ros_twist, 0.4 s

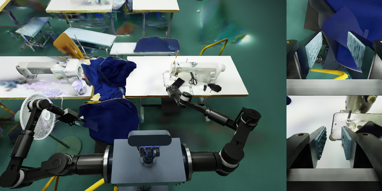R 692 -248 119, 86 7 -51, 8 -100 0, 25. L 343 471 127, 6 -31 -95, 31 -90 31, 41. Camera -136 38 1234, 55 -3 -84, -3 -100 2

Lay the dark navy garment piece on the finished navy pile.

right_twist: {linear: {x: 0.000, y: 0.000, z: 0.000}, angular: {x: 0.00, y: 0.00, z: 0.00}}
right_gripper: {position: 0.027}
left_twist: {linear: {x: 0.004, y: 0.049, z: 0.139}, angular: {x: 0.00, y: 0.00, z: 0.18}}
left_gripper: {position: 0.042}
